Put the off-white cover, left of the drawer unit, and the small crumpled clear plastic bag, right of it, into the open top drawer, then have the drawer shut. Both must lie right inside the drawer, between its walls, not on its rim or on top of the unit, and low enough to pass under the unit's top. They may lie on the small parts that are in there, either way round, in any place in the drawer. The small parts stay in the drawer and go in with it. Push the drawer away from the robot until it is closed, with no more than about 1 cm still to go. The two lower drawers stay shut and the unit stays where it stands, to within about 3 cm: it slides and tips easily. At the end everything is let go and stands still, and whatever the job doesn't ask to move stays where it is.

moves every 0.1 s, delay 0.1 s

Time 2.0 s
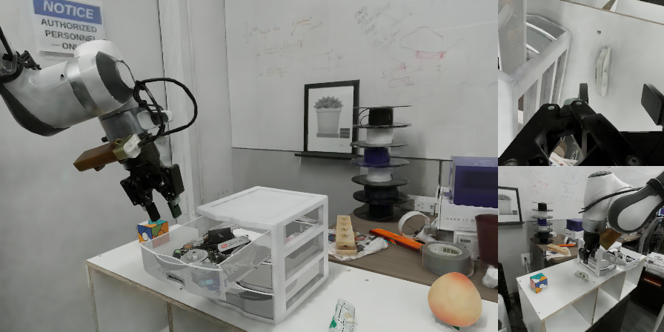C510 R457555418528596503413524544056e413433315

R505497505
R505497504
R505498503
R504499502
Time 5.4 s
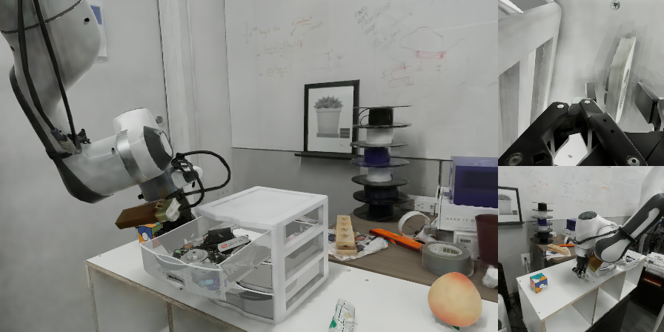C510 R468585426530595505413525542040e422455332

R500499499500500500465
R500499499500500500474
R500487499499500500480
R500475499499500500480
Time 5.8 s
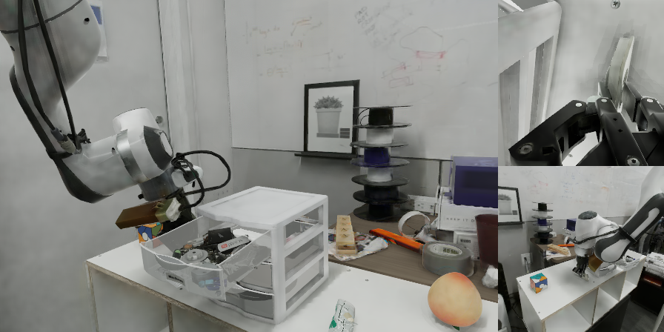C510 R469585427530595505413525542020e422454332

R498451497499500499480
R496432493
R490418484494502494490
R483414474490503491490
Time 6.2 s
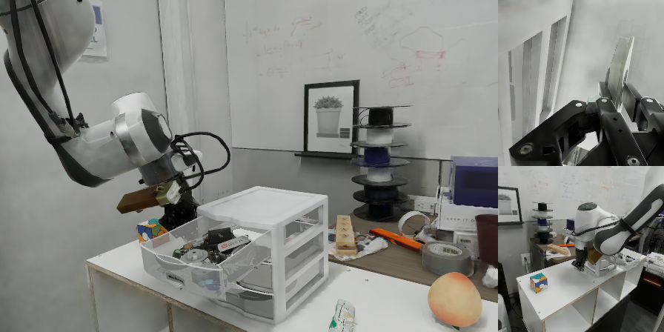C510 R470574429533594506414528543020e420450329

R479416463488504488490
R478419457487506485490
R487431443487506483490
R496442431488507483490
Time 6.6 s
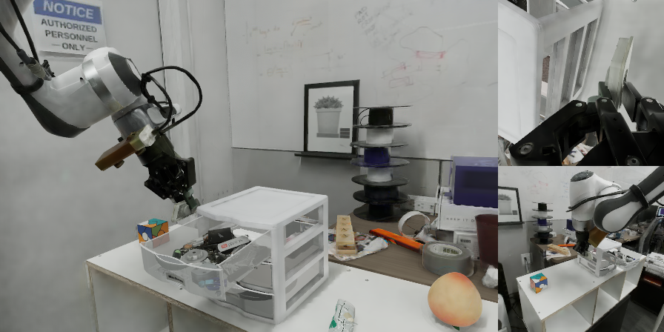C510 R466549423545589496420543543020e411438322

R507462419488506483490
R514478411488506483490
R517492413489506484490
R515500417490506486490
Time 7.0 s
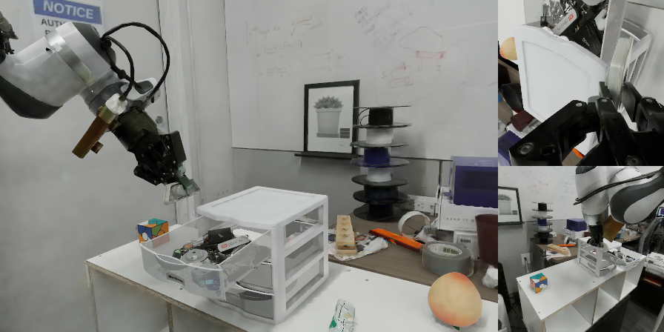C510 R470537404561578483433561542020e405430313

R512510431492504489490
R509516443493503492490
R506520458495501495490
R504523470497501498490
